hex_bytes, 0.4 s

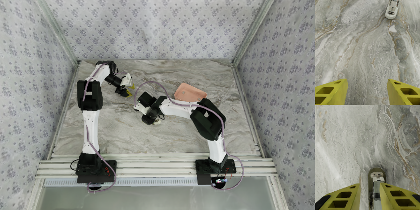R -58 900 435, -30 94 17, 49 0 87, 22. L -160 885 614, 73 66 -14, -20 0 -98, 45. Camera 948, 0 86 50, 100 0 0

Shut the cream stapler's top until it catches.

8117FF7C5800800800C3682582C8177EF7FD819840
